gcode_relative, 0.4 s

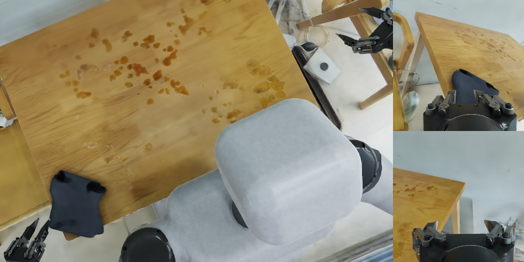R 293 -448 183, 76 31 -58, 38 -93 0, 88. L 168 468 70, 62 -59 -52, -41 -81 42, 35. Camera 46 86 1276, 14 -6 -99, -42 -91 0

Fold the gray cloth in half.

T2 G91 G1 X17.9 Y-8.5 Z-38.1 A-0.2 B-1.8 C0.8 S33.6
